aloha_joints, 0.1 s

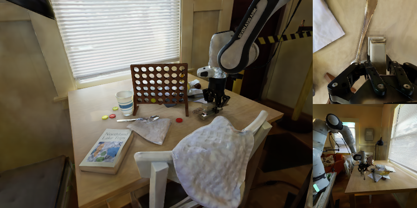R joints 14 21 -6 -139 8 160 -77, 477 61 22, -1 1 -100, -98 20 1, 36. Camera 167 734 441, 64 -61 -47, -71 -70 -6
[0.244, 0.373, -0.105, -2.432, 0.140, 2.795, -1.338, 0.40]

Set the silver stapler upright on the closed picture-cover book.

[0.267, 0.292, -0.140, -2.456, 0.103, 2.743, -1.306, 0.00]
